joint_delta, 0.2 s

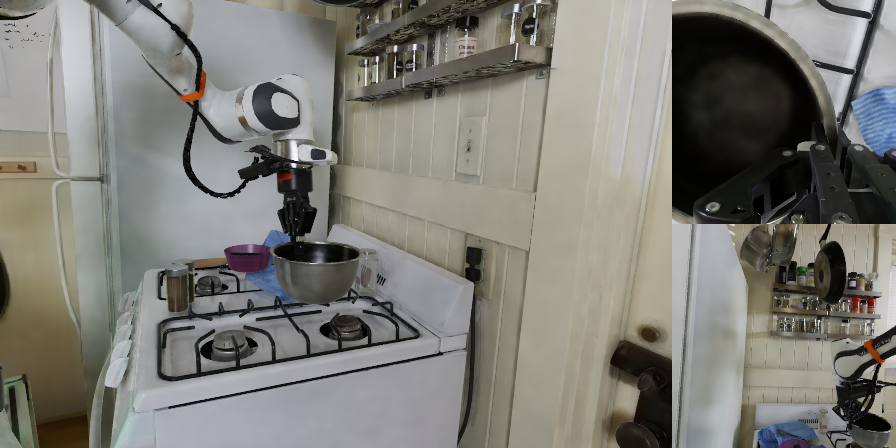R joints 7 5 0 -118 -11 118 18, 545 27 157, -5 -17 -98, 11 98 -18, 8. Camera 74 -656 361, 63 75 -18, 77 -64 4

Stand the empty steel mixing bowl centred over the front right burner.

R509406514402500519521492
